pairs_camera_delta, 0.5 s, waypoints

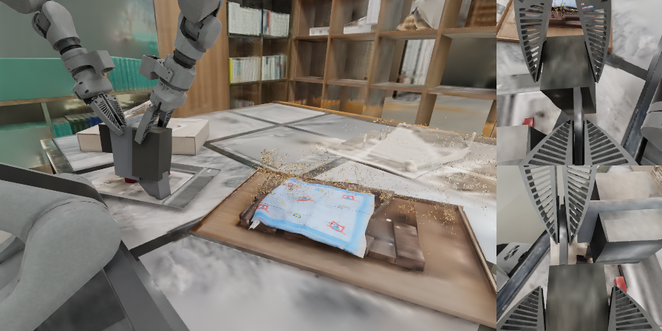R -286 -91 791, -52 70 50, 34 -36 87, 81. L -373 -105 797, 47 86 18, -33 36 -87, 11. Camera 433, 0 -92 -39

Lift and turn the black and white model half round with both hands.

R: position x=-26 y=+1 z=-5 rotation rx=-0.1 ry=+14.1 rz=+5.5 grip=-3 | L: position x=-24 y=-7 z=+20 rotation rx=+0.2 ry=+13.3 rz=+5.6 grip=-5
